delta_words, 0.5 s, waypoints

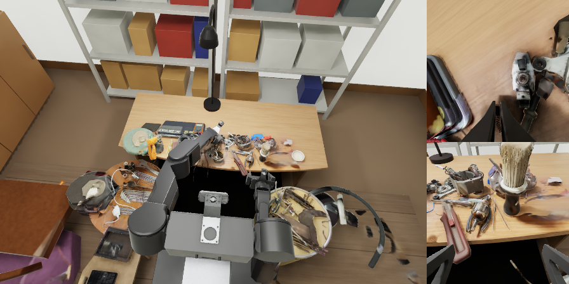R 277 1205 603, 8 39 92, 100 3 -10, 99. L 25 1247 868, 9 88 47, 80 22 -56, 6. Camera 1283, 2 83 56, 100 -2 0

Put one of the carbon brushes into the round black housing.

L up 35 away 2 tipaway 1 ccw 6 close 3
